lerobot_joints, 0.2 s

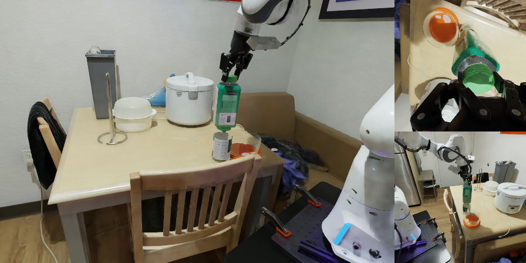R joints 0 -18 -4 -135 -2 132 -3, 516 -34 344, 26 -1 -97, 2 100 0, 58. Camera -59 642 516, 67 -62 -41, -66 -75 6
{"j1.pos": 0.0, "j2.pos": -17.9, "j3.pos": -3.5, "j4.pos": -134.6, "j5.pos": -1.5, "j6.pos": 132.5, "j7.pos": -3.0, "grip.pos": 67}

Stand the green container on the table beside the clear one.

{"j1.pos": 0.0, "j2.pos": -17.9, "j3.pos": -3.5, "j4.pos": -134.6, "j5.pos": -1.5, "j6.pos": 132.5, "j7.pos": -2.9, "grip.pos": 21}
